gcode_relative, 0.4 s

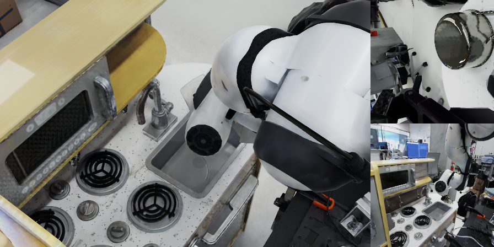R 639 -276 124, 36 -78 -52, -17 49 -86, 83. Camera 245 409 997, 37 -49 -79, -80 -60 0

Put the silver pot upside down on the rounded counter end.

G91 G1 X0.5 Y-0.5 Z-1.0 A0.0 B-0.1 C0.0 S83.4
